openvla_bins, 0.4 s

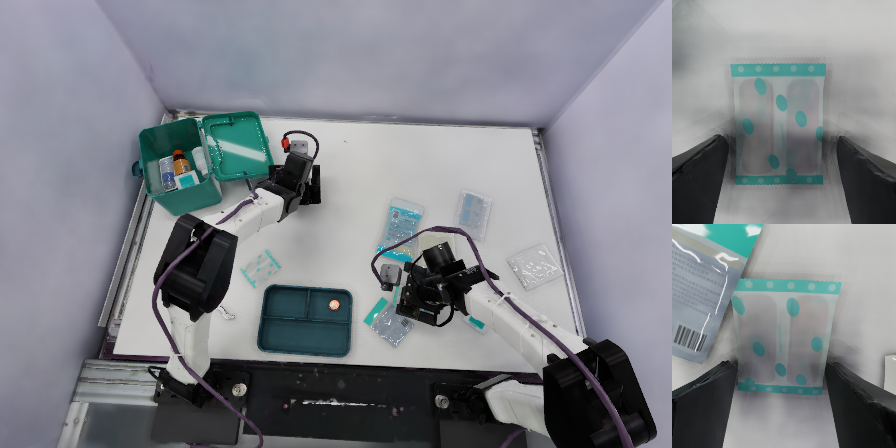R 201 188 842, -35 30 89, 25 -88 40, 62. L -106 -89 958, -1 -32 95, 100 0 1, 77. Camera 866, 0 -39 -92

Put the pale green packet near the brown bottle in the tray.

128 128 128 128 128 128 158 128 128 128 128 129 128 172
